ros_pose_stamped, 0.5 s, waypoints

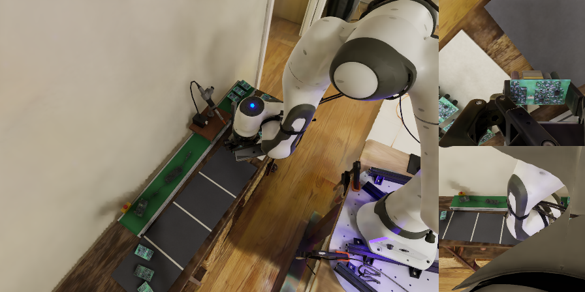R 524 -66 79, 12 -12 -99, 68 73 0, 61. Camera 311 430 993, 27 -43 -86, -85 -53 0
pose: {position: {x: 0.5243, y: -0.0664, z: 0.0789}, orientation: {x: 0.367, y: 0.926, z: -0.033, w: 0.079}}
gripper: {position: 0.0615}

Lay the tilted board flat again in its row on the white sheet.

pose: {position: {x: 0.5271, y: -0.1256, z: 0.0881}, orientation: {x: 0.042, y: 0.996, z: -0.004, w: 0.084}}
gripper: {position: 0.0213}
